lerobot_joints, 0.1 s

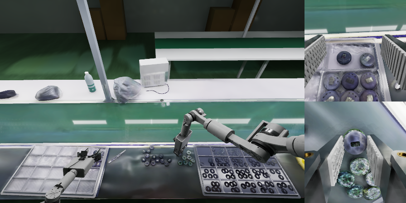R joints -51 97 68 -46 25 74 -14, 511 -162 27, 0 0 -100, 70 -71 0, 26. L joints 88 84 -42 -78 56 44 -102, 481 348 98, 83 -4 -55, -5 -100 0, 61. Torso joints 334. Base. Camera 59 1 875, 74 1 -68, 1 -100 0
{"right_j1.pos": -51.4, "right_j2.pos": 96.7, "right_j3.pos": 68.0, "right_j4.pos": -45.6, "right_j5.pos": 25.1, "right_j6.pos": 73.7, "right_j7.pos": -14.0, "right_grip.pos": 32, "left_j1.pos": 88.1, "left_j2.pos": 84.1, "left_j3.pos": -42.0, "left_j4.pos": -78.1, "left_j5.pos": 55.7, "left_j6.pos": 44.4, "left_j7.pos": -102.2, "left_grip.pos": 75, "t1.pos": 334.0, "forward.pos": 0.0, "left.pos": 0.0, "turn_left.pos": 0.0}

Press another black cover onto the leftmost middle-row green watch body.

{"right_j1.pos": -51.2, "right_j2.pos": 96.9, "right_j3.pos": 68.1, "right_j4.pos": -44.4, "right_j5.pos": 24.9, "right_j6.pos": 72.8, "right_j7.pos": -14.3, "right_grip.pos": 33, "left_j1.pos": 88.1, "left_j2.pos": 84.1, "left_j3.pos": -42.0, "left_j4.pos": -78.1, "left_j5.pos": 55.7, "left_j6.pos": 44.4, "left_j7.pos": -102.2, "left_grip.pos": 77, "t1.pos": 334.0, "forward.pos": 0.0, "left.pos": 0.0, "turn_left.pos": 0.0}
